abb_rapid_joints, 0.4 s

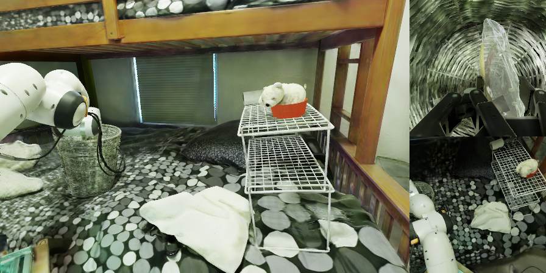R joints 49 65 25 -63 -19 113 -5, 273 648 41, -20 -16 -97, -96 24 16, 45. Camera 220 -480 544, 50 81 -30, 84 -54 -4
MoveAbsJ [49.5,65.2,24.9,-63.4,-19.2,112.5,-4.9], vmax, fine, tool0;
g_MoveTo 44.9;

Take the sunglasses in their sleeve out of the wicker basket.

MoveAbsJ [47.6,56.1,25.8,-67.4,-16.6,107.5,-5.6], vmax, fine, tool0;
g_MoveTo 4.8;
